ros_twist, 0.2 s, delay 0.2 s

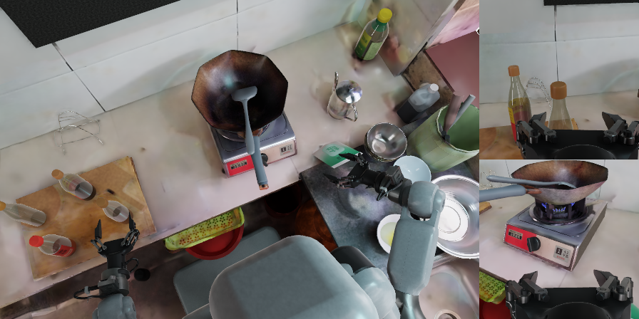R 293 -445 206, 73 33 -59, 40 -92 -2, 89. L 432 248 248, 94 -21 -29, -22 -98 -1, 89. Camera 93 -4 1312, 30 -15 -94, -45 -90 0

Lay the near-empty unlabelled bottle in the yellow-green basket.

right_twist: {linear: {x: 0.000, y: 0.000, z: 0.000}, angular: {x: 0.00, y: 0.00, z: 0.00}}
right_gripper: {position: 0.089}
left_twist: {linear: {x: 0.043, y: 0.137, z: 0.031}, angular: {x: 0.02, y: 0.16, z: -0.09}}
left_gripper: {position: 0.089}
